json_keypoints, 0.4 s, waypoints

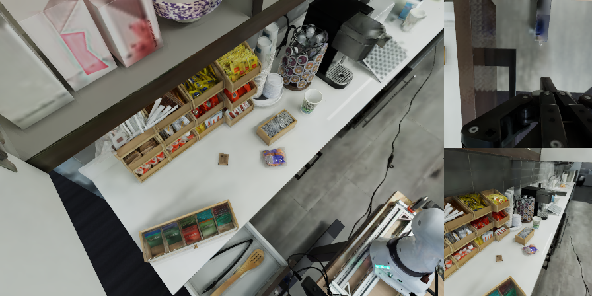R 113 393 -26, 5 -14 -99, -100 -4 -5, 0. Camera 390 517 1037, 33 -29 -90, -65 -76 0
{"arm": {"points": [106.4, 410.3, 92.8, 122.7, 393.4, -25.3, 102.7, 392.6, -26.3]}}

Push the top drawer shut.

{"arm": {"points": [123.4, 421.5, 7.8, 142.6, 405.3, -110.0, 122.5, 404.6, -111.4]}}
